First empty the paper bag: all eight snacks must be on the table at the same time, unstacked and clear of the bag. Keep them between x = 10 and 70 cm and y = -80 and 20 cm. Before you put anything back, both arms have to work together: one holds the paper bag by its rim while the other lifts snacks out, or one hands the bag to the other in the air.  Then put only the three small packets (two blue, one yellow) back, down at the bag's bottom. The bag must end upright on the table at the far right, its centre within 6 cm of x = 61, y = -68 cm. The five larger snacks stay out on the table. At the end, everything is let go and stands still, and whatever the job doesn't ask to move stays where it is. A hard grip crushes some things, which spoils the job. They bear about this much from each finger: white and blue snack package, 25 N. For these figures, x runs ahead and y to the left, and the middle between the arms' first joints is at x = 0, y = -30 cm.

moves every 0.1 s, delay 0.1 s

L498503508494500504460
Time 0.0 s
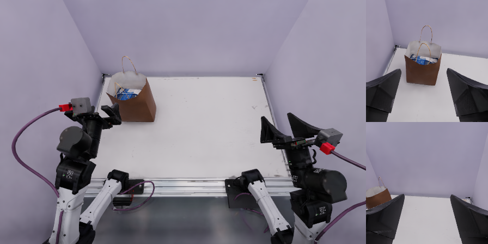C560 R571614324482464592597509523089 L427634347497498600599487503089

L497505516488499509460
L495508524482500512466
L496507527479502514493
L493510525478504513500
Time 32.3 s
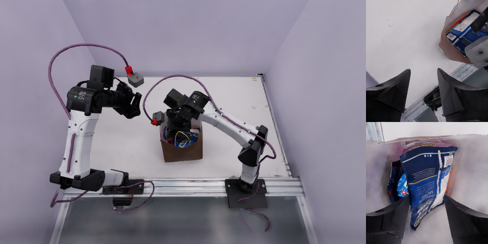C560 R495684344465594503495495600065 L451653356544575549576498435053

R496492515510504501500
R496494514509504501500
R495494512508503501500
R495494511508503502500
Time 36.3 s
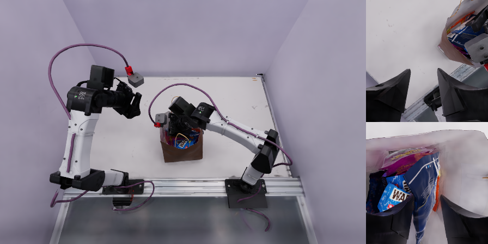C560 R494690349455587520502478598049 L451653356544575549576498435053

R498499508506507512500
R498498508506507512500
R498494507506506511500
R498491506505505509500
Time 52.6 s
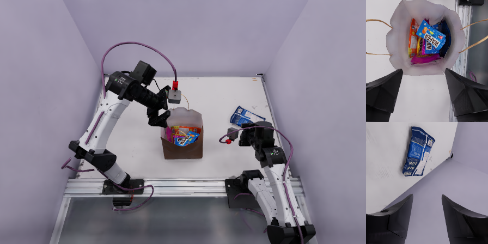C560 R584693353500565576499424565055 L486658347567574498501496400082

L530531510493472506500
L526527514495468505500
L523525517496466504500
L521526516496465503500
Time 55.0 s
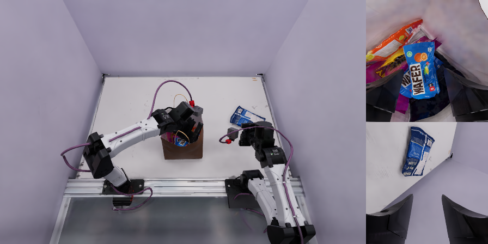C560 R584692353500565576499424565055 L509698344550583525573475437079

L498495507505494497500
L499495507505495498500
L499496506504497498500
L500498504
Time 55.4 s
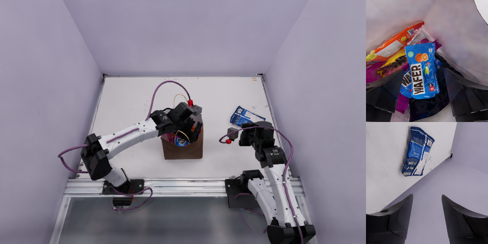C560 R584692353500565576499424565055 L509696345551581529575475438079

L499502502
L499502500
hold
hold
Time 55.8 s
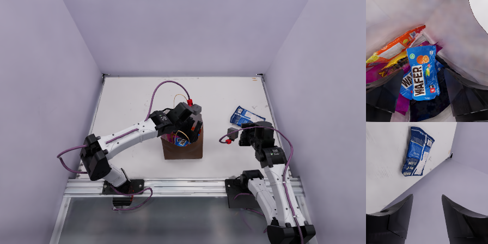C560 R584692353500565576499424565055 L509696346552580531575475439079

hold
L499509499
L499515499
L499519499
L501512501
L503508502
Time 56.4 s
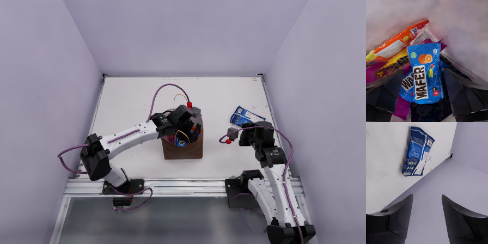C560 R584692353500565576499424565055 L508701345550581530576476439079

L504506503
L503508502
L502509502
L502508502
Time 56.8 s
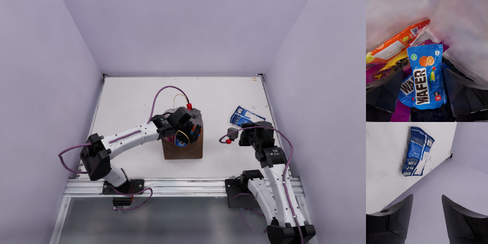C560 R584692353500565576499424565055 L508703346551580531575476439079

L501510501
L500509500
L499507500
L499506499
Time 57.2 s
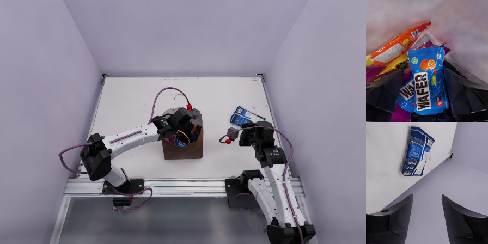C560 R584692353500565576499424565055 L509705346552579532575476439079

L499505499499500502495
L499505499499500502495
L498505499498500502492
L499505498498500502492
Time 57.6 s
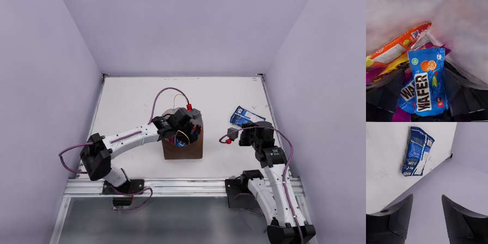C560 R584692353500565576499424565055 L509705346552579533575476439075

L499504498498500501492
L499504498498500501492
L499504498498500501492
L499504498498500501492
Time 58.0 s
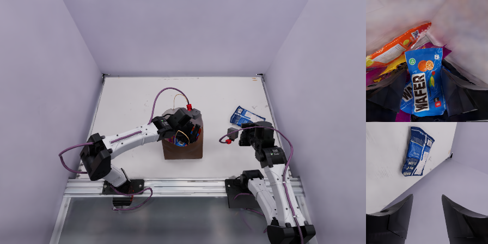C560 R584692353500565576499424565055 L509705346552579533575476439065

L499504498498500501492
L499504498498500501492
L499504498499500501492
L499503498499500501492
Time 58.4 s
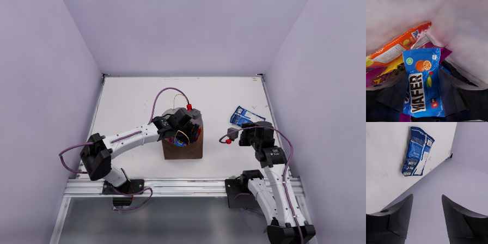C560 R584692353500565576499424565055 L509705346552579533575476439055

L499503499499500501492
L499503499499500501492
L499502499499501501492
L499502499499501501495
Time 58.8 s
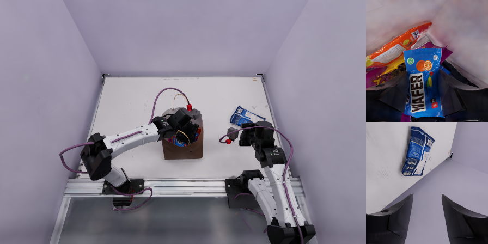C560 R584692353500565576499424565055 L509706346552579532576476439052

L499502499499501501506
L499502499
L499501499
L499501499
L499501498
L499501498
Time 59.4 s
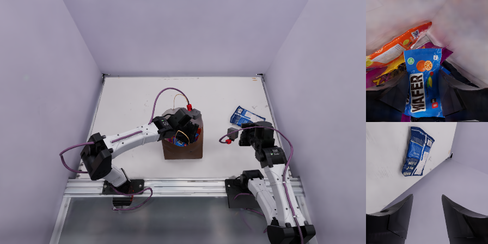C560 R584692353500565576499424565055 L509706346552579532576476439051

L499501498
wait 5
L498492500500502501500
L497483502500504501500
L494471504501509501500
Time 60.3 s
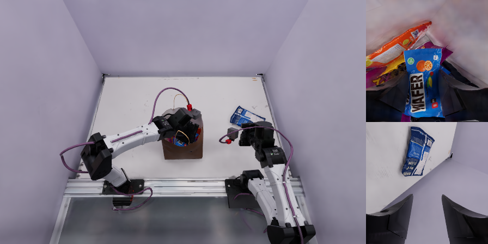C560 R584692353500565576499424565055 L509706346551580531575476439051

L491462506503512501500
L488447509507516499500
L487436512510518497500
L485429514514521495500
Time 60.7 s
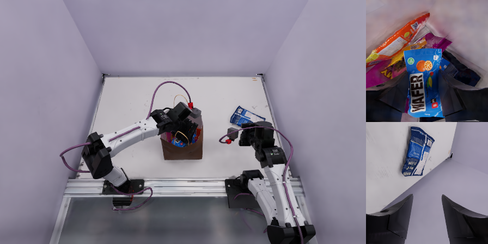C560 R584692353500565576499424565055 L505699344549585521569477432051

L482426514516522494500
L477428511518524494500
L473427508519525493500
L471427505520525491500
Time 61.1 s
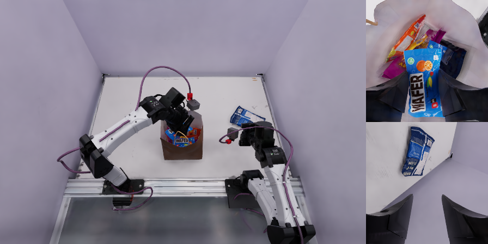C560 R584692353500565576499424565055 L499684347553583515554480418051

L469425503521524490500
L469424501522523488500
L469424500522523487500
L479442499518517489500
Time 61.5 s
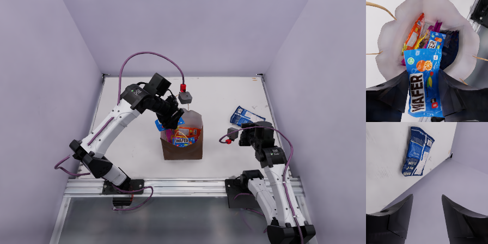C560 R584692353500565576499424565055 L490667348560579512536487408051

L488459498515512491500
L498477498511508494500
L501481501510505494500
L502480504511502494500
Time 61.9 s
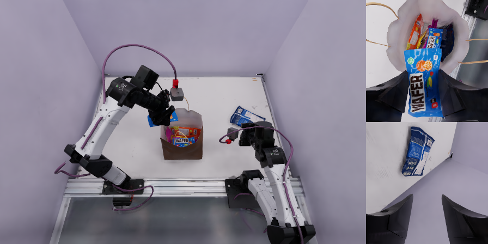C560 R584692353500565576499424565055 L485660347564577509525490404051

L503479506511501493500
L504479506511501493500
L503481507510500494500
L504485506508500495500
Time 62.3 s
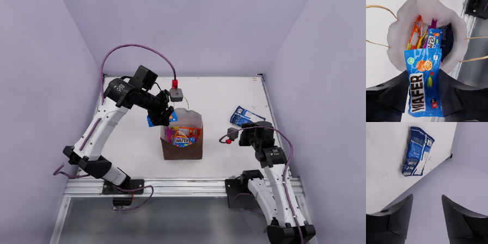C560 R584692353500565576499424565055 L485658347565575510523493403051

L504492506504500497500
L503499505
L501503504
L501504502
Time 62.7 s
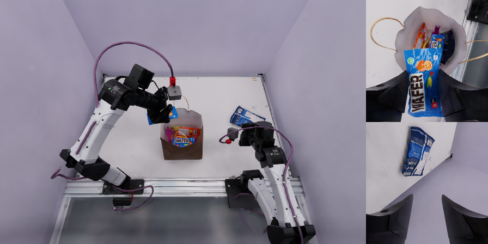C560 R584692353500565576499424565055 L485654348569571515523499403051

L501505501
L501505501
L501505501
L500503500
hold
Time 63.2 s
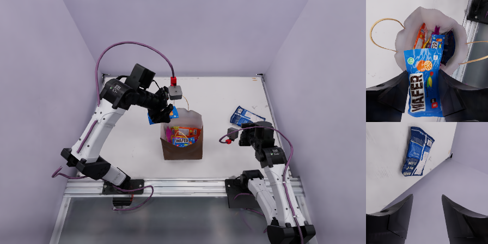C560 R584692353500565576499424565055 L486654348568571514522498403051

hold
hold
hold
hold
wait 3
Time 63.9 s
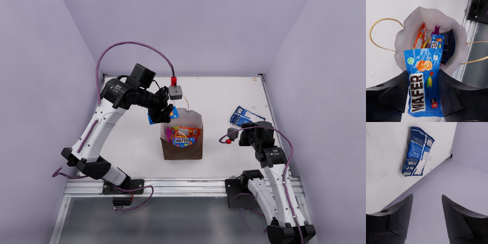C560 R584692353500565576499424565055 L486655348568572514522498403051

hold
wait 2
L487497506500493500500
L473494512500486500500
L468493514500484500500
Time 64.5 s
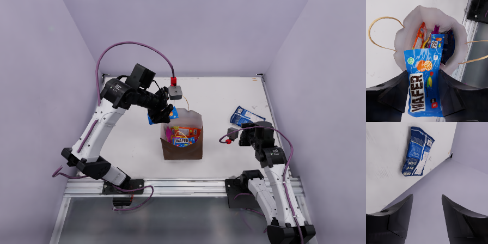C560 R584692353500565576499424565055 L485655349568572515524497403051

L461491515500481500500
L458489512500480500500
L460490511500480501500
L458496510500480501500
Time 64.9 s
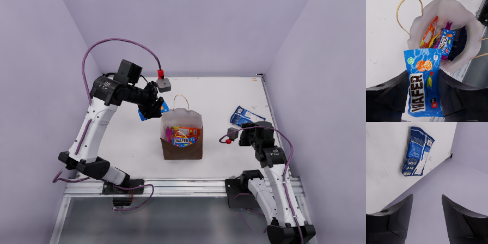C560 R584692353500565576499424565055 L474653355565572525540497408051

L457501509500480501500
L454506510499479502500
L452514510498480502500
L455519511498481502500
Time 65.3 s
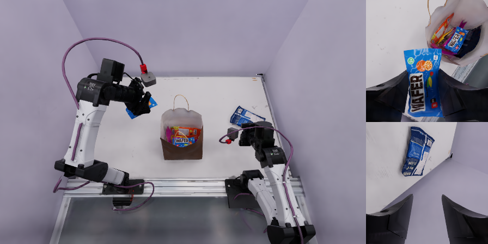C560 R584692353500565576499424565055 L462652358559571537555497417051

L454524512498482502500
L468517510500487502500
L469517510502489501500
L469519511503490501500
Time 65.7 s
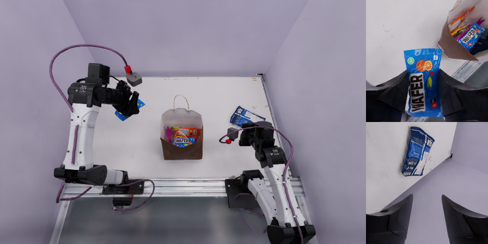C560 R584692353500565576499424565055 L449658360551574544570494428051

L462525511502489502500
L470518510503491502500
L472518511503493501500
L471520511503492501500
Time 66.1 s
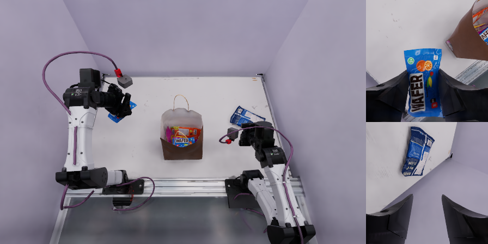C560 R584692353500565576499424565055 L438664362545575549577495437051

L463525510503490501500
L471520509503492501500
L473520509503493501500
L473521510504492501500
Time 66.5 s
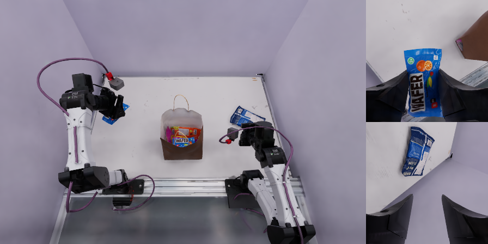C560 R584692353500565576499424565055 L428670364539575553584495446051

L467527510503490501500
L472522508503491501500
L474523509503492501500
L474526510503491502500
